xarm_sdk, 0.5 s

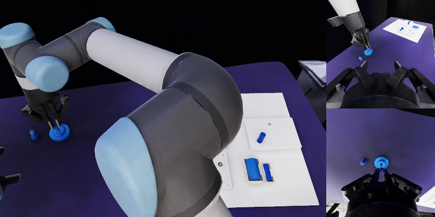R 549 279 70, -18 -2 -98, 17 -99 -1, 11. L 397 363 138, 39 -66 -64, -86 -51 0, 85. Camera 7 61 803, 58 -11 -81, -19 -98 0
right.set_servo_cartesian([549.1, 278.7, 69.7, -179.3, 10.1, 10.0])
right.set_gripper_position(113)
left.set_servo_cartesian([397.0, 363.0, 138.1, -179.7, -49.9, -59.9])
left.set_gripper_position(847)

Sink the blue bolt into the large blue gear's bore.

right.set_servo_cartesian([556.8, 279.7, 66.5, -179.4, 10.4, 10.0])
right.set_gripper_position(12)
left.set_servo_cartesian([397.1, 363.2, 138.2, -179.6, -49.9, -59.9])
left.set_gripper_position(846)
